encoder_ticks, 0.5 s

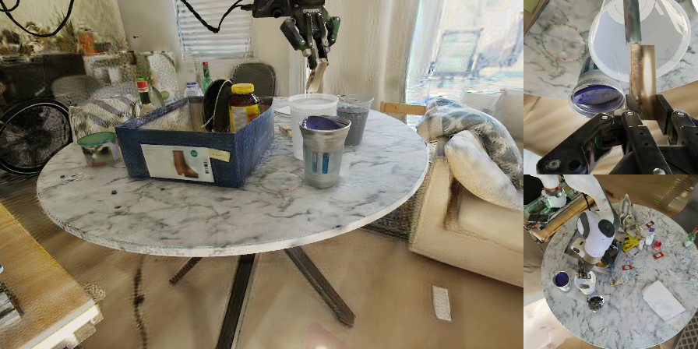R joints 0 51 -34 -61 0 104 95, 662 -355 217, -22 -36 -91, 86 -50 -1, 24. Camera 92 -646 280, 69 56 -46, 61 -79 -5
2043,2623,1659,1349,2052,3233,3129,24

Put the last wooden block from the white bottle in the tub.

2045,2645,1663,1315,2060,3284,3141,0
